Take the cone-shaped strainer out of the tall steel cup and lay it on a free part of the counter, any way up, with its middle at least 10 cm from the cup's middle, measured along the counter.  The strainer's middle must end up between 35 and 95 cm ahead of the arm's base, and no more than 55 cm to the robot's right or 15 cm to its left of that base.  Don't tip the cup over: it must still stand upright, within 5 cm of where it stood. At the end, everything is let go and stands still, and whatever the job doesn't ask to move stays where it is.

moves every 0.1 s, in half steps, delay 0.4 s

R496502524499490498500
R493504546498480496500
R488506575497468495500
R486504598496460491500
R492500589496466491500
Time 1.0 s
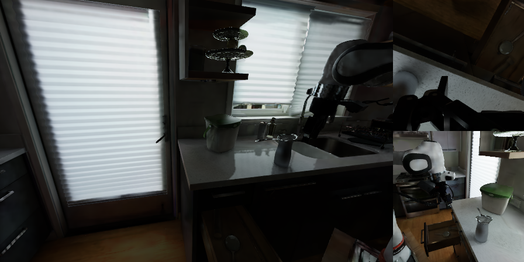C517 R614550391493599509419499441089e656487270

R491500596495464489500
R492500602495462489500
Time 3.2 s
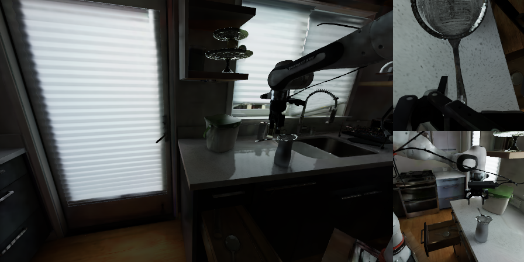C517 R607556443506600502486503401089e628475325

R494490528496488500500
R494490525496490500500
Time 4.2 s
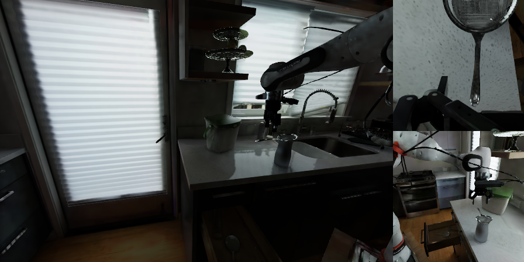C517 R605557450508600501496502400089e622477332

hold
hold
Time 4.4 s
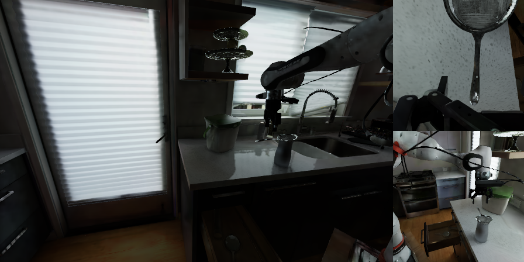C517 R605556450508600501497501400089e622477332

hold
hold
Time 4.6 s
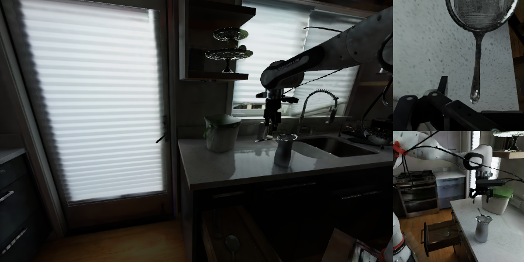C517 R605555451507600500497500400089e622477332

hold
hold
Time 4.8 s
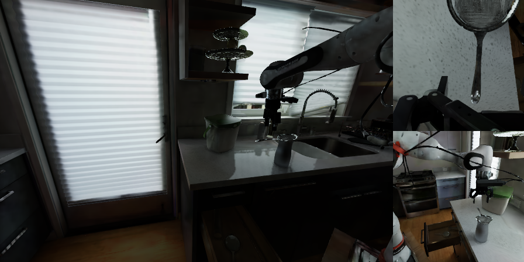C517 R605555451507600500498500400089e621477333

hold
hold
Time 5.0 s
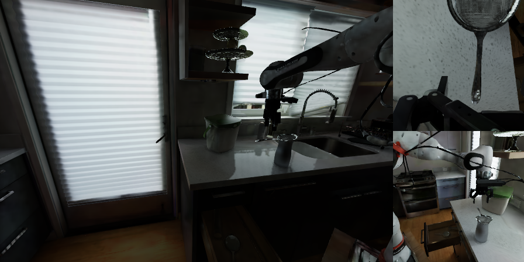C517 R605555451508600500498500400089e621477333

hold
R504520496500500500482
R511542495500500500482
R515566495500500500465
R519584497501500502476
R516582501503500501469
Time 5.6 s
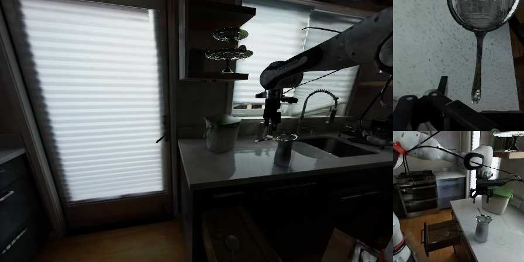C517 R605555451508600500498500400088e621477333

R514574502503500501475
R511550504505500502460
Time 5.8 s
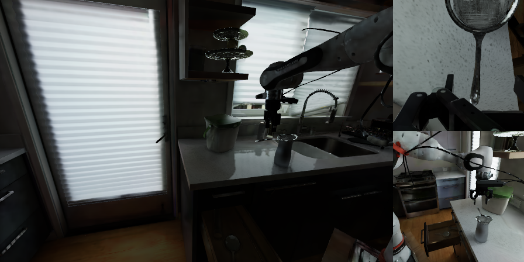C517 R606557450508600499497499400074e621477333

R506530504505500502460
R504516504506500504460
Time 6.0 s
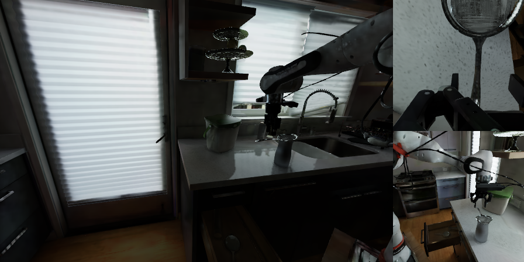C517 R607562450508600498497498400060e621477334

R503510505504498504466
R502510504504498503476
